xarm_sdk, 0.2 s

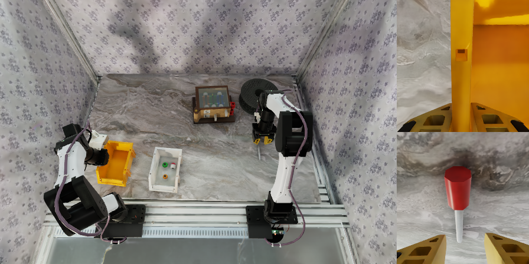R 318 -302 43, -34 0 -94, 1 -100 0, 31. L 204 396 91, 21 -2 -98, -9 -100 0, 9. Camera -138 -15 952, 49 1 -87, 1 -100 0
right.set_servo_cartesian([318.4, -302.0, 42.5, 179.9, 20.1, 0.5])
right.set_gripper_position(285)
left.set_servo_cartesian([204.4, 395.8, 91.1, 179.9, -12.4, -5.2])
left.set_gripper_position(85)

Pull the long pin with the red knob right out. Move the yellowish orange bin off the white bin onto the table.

right.set_servo_cartesian([328.2, -300.8, 56.2, 179.9, 16.7, 0.5])
right.set_gripper_position(297)
left.set_servo_cartesian([204.4, 395.9, 91.2, 179.9, -12.5, -5.2])
left.set_gripper_position(0)
